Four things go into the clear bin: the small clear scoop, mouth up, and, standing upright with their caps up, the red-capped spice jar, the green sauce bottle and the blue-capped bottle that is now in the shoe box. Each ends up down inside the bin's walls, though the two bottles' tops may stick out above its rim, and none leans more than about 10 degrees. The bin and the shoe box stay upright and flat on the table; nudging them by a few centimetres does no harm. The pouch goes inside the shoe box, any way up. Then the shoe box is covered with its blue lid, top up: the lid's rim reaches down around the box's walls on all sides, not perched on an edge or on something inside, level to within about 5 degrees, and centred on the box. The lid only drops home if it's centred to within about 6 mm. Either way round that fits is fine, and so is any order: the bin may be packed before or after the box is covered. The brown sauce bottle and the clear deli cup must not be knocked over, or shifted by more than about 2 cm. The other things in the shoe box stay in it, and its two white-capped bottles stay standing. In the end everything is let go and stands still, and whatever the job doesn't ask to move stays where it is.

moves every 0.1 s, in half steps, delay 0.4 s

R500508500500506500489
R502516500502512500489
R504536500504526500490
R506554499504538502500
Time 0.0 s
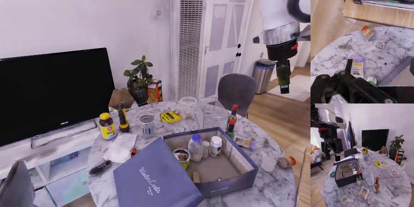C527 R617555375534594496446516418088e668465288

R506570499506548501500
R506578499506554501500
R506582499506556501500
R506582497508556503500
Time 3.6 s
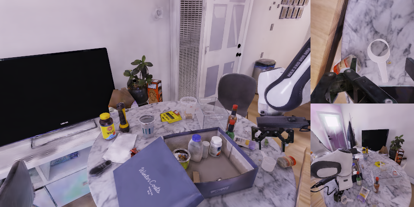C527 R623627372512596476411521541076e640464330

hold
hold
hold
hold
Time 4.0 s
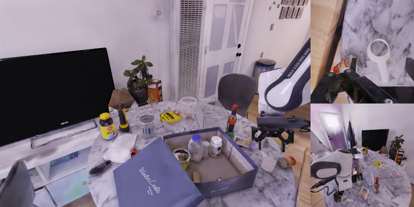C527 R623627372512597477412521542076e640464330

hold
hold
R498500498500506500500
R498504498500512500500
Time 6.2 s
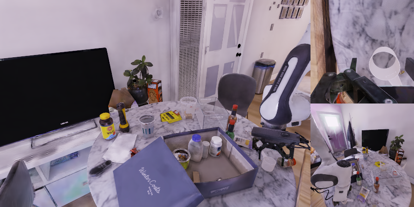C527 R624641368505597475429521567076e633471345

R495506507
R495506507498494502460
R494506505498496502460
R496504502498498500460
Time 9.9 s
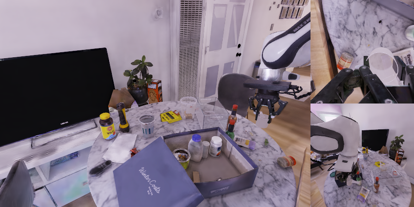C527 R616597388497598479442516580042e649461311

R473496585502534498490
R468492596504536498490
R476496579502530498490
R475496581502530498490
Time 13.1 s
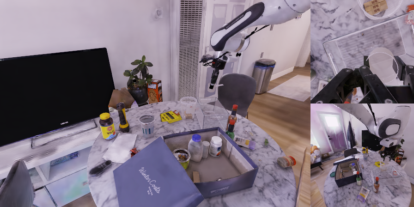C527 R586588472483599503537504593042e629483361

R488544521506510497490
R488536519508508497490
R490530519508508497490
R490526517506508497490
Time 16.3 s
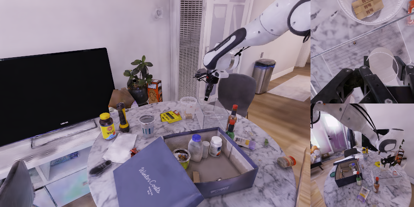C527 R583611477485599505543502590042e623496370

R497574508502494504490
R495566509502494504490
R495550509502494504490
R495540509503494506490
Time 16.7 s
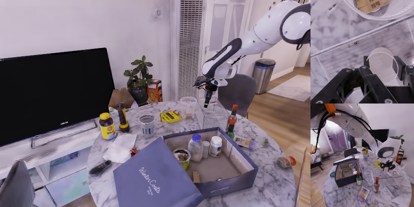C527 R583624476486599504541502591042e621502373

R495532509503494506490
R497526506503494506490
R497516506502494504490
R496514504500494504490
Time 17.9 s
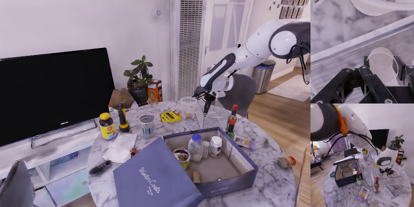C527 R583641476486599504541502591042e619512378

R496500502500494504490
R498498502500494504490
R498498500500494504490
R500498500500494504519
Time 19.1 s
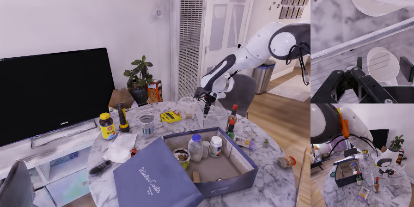C527 R582642477484599504538502592061e620513379

hold
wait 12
R500486500
R502474500
R502436500
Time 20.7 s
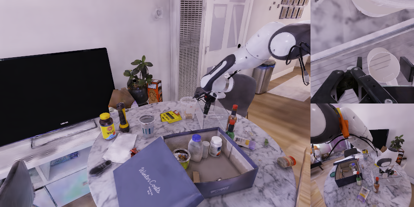C527 R582642477484599505538502593061e620513378

R500400498
R501364492
R504342481
R507332475
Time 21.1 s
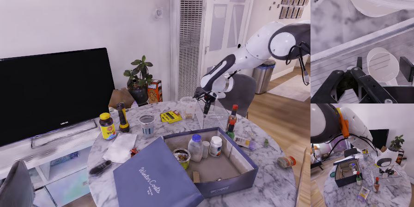C527 R582641477485599505538501592061e620512378

R511332469494498499500
R523340455494496499500
R534350440492492497500
R548384420490490497506
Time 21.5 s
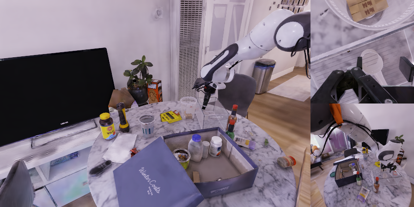C527 R581624481483598507539500592061e621505374

R558414407488486497506
R563438399488484499500
R551464418492484499500
R553478416492484501500
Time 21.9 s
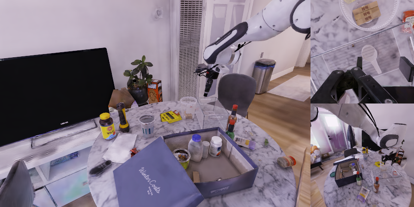C527 R582601479482598506538501592062e624493367

R557488409490480501500
R564490401490478501500
R551488418492482503500
R551486416492482503500
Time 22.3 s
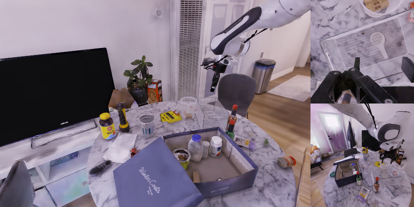C527 R588592469482598502535504593067e628483360

R553486412492482505500
R558488403490480505500
R545486419492482505500
R545484417493482507500
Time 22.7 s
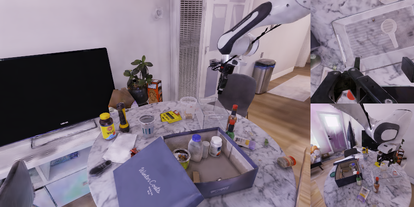C527 R595592460482598498530508595067e632478355

R547484412493480507500
R554486404491480507500
R544486421493484507500
R546484421493484507500
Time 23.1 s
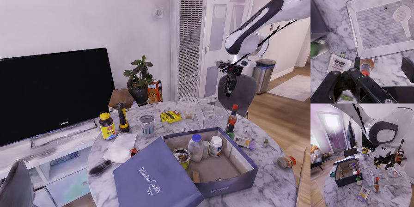C527 R602593451482598494525511596067e635474350

R547484416493482509500
R552484408493480509500
R542484425495482507500
R542482421495482507500
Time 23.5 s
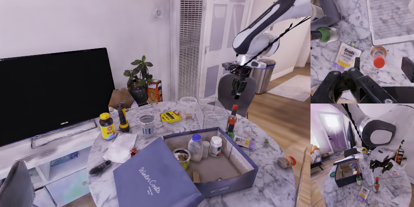C527 R609593440482598489519514597067e639470344

R545482417493482507500
R555484410493480507500
R546484427495482507500
R550484426494482505500
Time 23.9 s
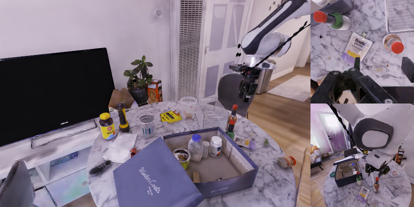C527 R616593430481597485513518597067e642467338

R552484420494480505500
R559486411492478505500
R549484428496482504500
R550484426496482504500
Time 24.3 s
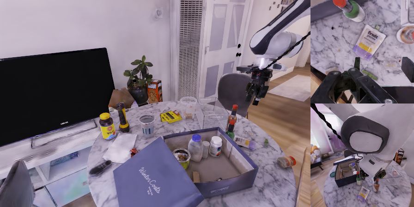C527 R621594421479596481509521597067e645465334

R554484422494480503500
R561484413494478503500
R549484430496482502500
R551486428496482504500
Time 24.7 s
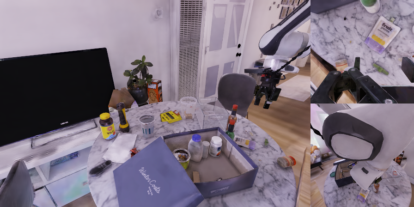C527 R628594411479595476502525597067e648463328

R552490424494480505500
R559496413494480505500
R547494433496484504500
R543506433496484504500
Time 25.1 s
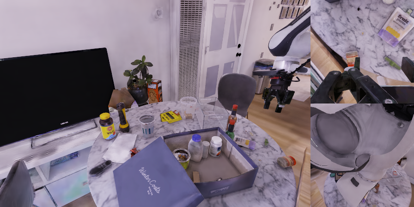C527 R635594401479594472496528596067e651462322

R541520433496482504500
R541526435496482504500
R536544442498484502500
R531558452502488502500
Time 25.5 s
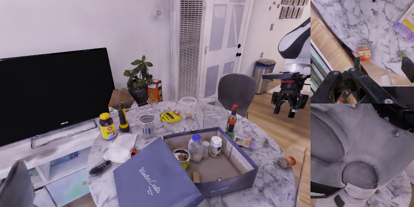C527 R641596391479592468491531595067e653461317

R525554467502488502500
R519566474502490500500
R514574484502492502500
R509570491502492502500
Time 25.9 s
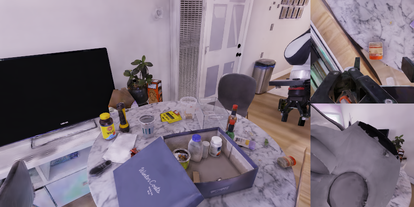C527 R645600383479591464486534593067e654461316

R505566493500494502500
R502560498500494502500
R498552500500494502500
R498544502502492502500
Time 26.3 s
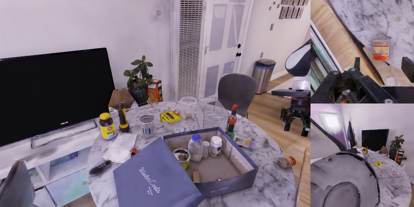C527 R647611377480591464484533593067e653462320

R498536502502492502500
R498528504502492502500
R496524504502492502500
R497522506502492504500
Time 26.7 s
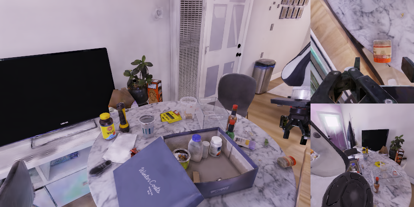C527 R647619375480591464485534593067e651463329

R497522506502494504500
R497522506502494504500
R497518506502494502500
R497512506502492502500
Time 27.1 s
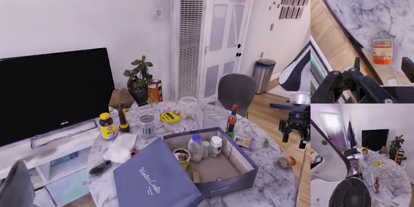C527 R647624375481591463484534593067e649465333

R497508508502492502500
R495504511502492504500
R497502510502494504500
R497502510502494504500
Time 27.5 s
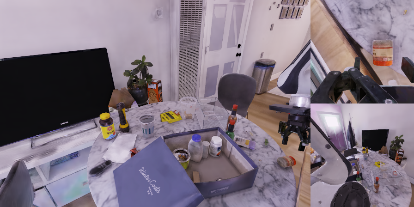C527 R647626374481591463485534593067e648466336

R499502510502494504500
R499502508
R501500506
R502500504
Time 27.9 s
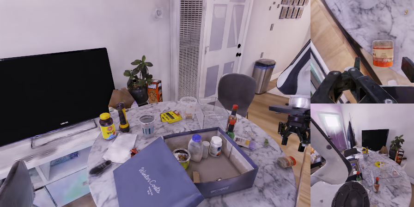C527 R646627374481591463484534593067e648466337

hold
hold
hold
hold
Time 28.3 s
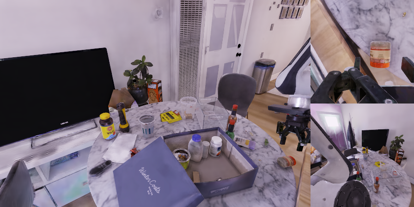C527 R646627375481591464481533593067e647466337

hold
hold
R499512494
R497524492
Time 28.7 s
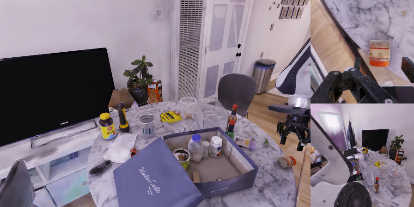C527 R646627375481591464481532593067e647466338

R497548488500502498500
R498564486
R502560486
R504558485
R503550492
R504544498
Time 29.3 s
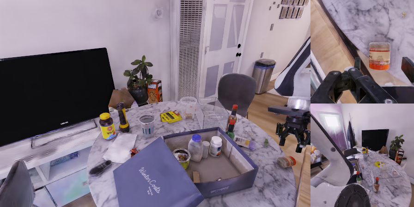C527 R645630375479591464482532593067e646468341

R504532502
R504528502
R502524502
R502522502
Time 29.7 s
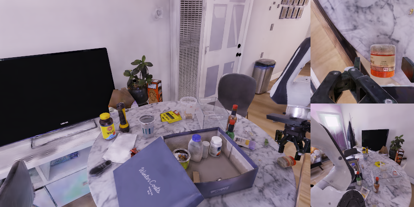C527 R645638372480591464482533593067e644472348

R502522502
R504522502
R504522502
R504518502
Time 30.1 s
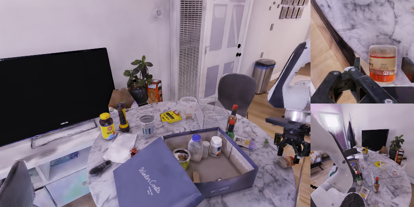C527 R644642372480591464482533593067e642474353

R504512502
R504508504
R504504504
R504502504
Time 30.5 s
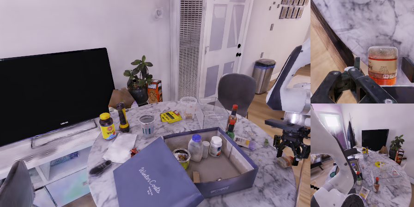C527 R644644371480591464482533593067e642476355

R504502504502500500460
R504502502502500500460
R502502500500500500460
R502502500500500500460
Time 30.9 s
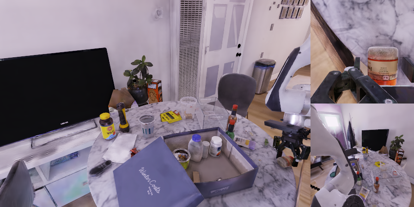C527 R644645371480591463482533593067e641477357

R500500500500500500460
R500500500500500500460
R500500500500500500460
R500500500500500500460
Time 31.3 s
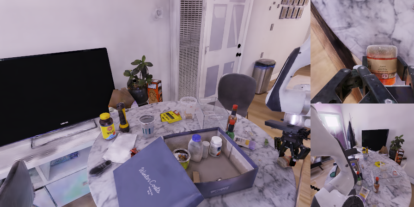C527 R645646372480591464482533593046e642477357

hold
hold
hold
hold
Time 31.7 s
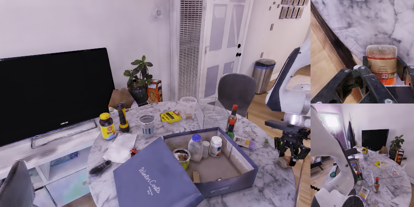C527 R645646372480591464482533593045e642477356

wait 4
R500488500
R500478500
R498450502502494502490
R494424505506488503490
R487424507511478507490
R476430505515470510490
R470448501517462512490
R472462499519458512490
R474472503521456512490
R476478505523456512490
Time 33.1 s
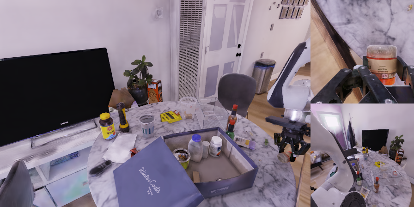C527 R646642375482592466476529593045e643474353

R475484507523456512490
R475488509525456511490
R481506506521462510490
R486518504517470508490
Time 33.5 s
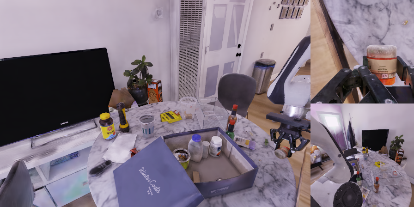C527 R642637377482594472454517587045e643471347

R492528501511478507490
R500526498506486503490
R500526500502492502490
R500524504
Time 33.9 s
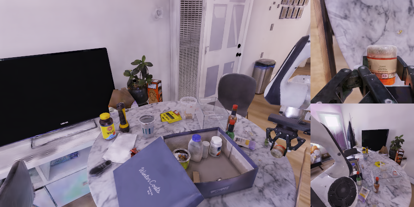C527 R638637380482596480436504577045e642471346

R499524506
R499520506
R499518506
R499518506
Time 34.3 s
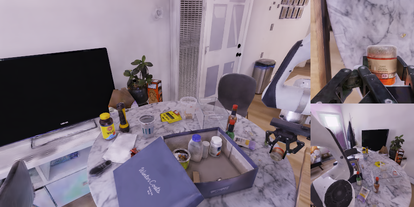C527 R638641379482597482431501572045e641473350

R499512506
R498508504
R498504504
R498500504
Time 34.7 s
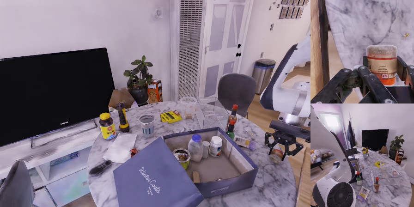C527 R638644379482597481431501572045e641475353

R498498504502500500517
R498498504502500500517
R498498504500500500517
R498498502500500500511
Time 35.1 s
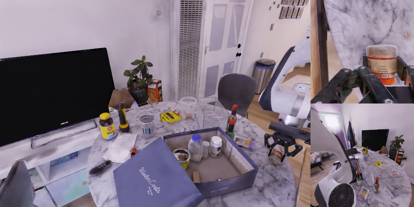C527 R638646379482596481431501572045e641476355

hold
hold
hold
hold
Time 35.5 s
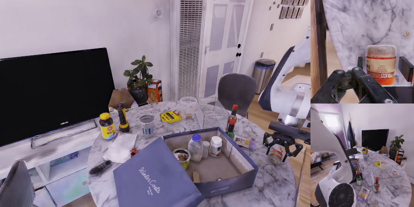C527 R638646380482597482430500572061e641476355

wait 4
R500498498494500505500
R500498498491500509500
R498500498482502520500
R498500500473502527500
R502502504467504534500
R505506506464504536500
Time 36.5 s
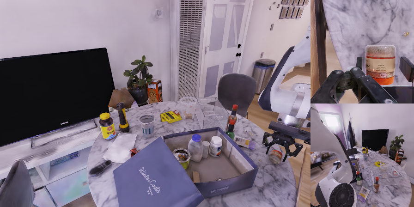C527 R637646380482597482430500572062e641476355

R505510506462504536500
R504514504460502539500
R502516504460500539500
R502518504462500538500e535586583
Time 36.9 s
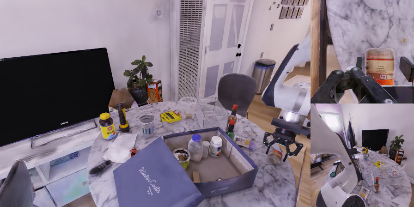C527 R636644378468590470429499571062e645477357

R503518506469500532500e528578571
R503518506477498525500
R502516504486496516500
R500510502491496509500
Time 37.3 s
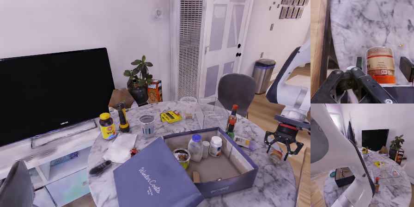C527 R636643378452575454431500572062e651484365

R500506502495498507500
hold
hold
hold
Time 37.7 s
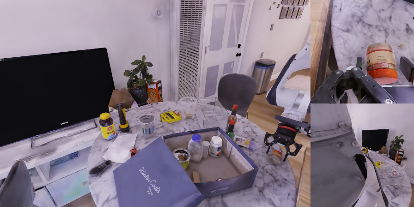C527 R637645379444564447431500572062e654492372

R504500500498498502460
R504502500500500502460
R502502500500500500460
R500500498500500500460
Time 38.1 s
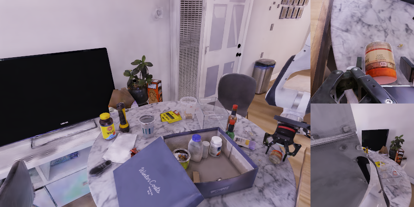C527 R636645379444562446431500572062e654493373

R500500500500500500460
R500500500500500500460
R500500500500500500460
hold
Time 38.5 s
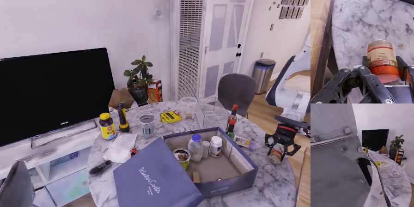C527 R637645379443561445431500572046e654494374

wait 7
R500488500
R500474500
R500436500
R498398500
R495360507504502496490
R489334507503504492490
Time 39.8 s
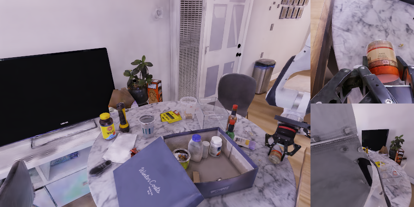C527 R637645379443561445431500572046e654493373

R472330523508508483490
R456336539513510474490
R445370548517512468490
R439402551516512466490
